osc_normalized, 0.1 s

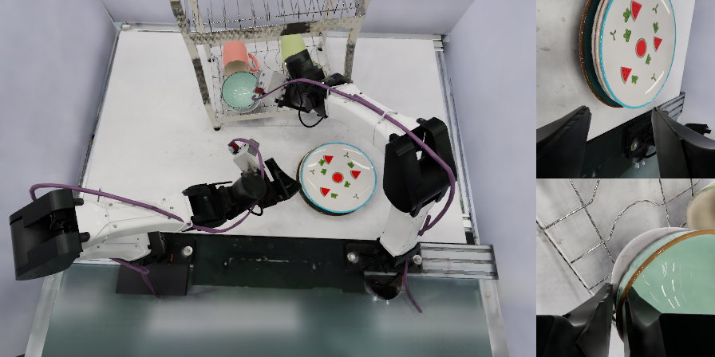R 431 -71 99, 51 27 -82, 86 -24 46, 10. L 160 -42 123, 57 -62 -54, 8 -61 79, 60. Camera -38 -2 827, 30 1 -95, 4 -100 0

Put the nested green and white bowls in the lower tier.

[0.000, 0.000, 0.000, 0.000, 0.000, 0.000, 1.00, 0.000, 0.000, 0.000, 0.000, 0.000, 0.000, -0.32]
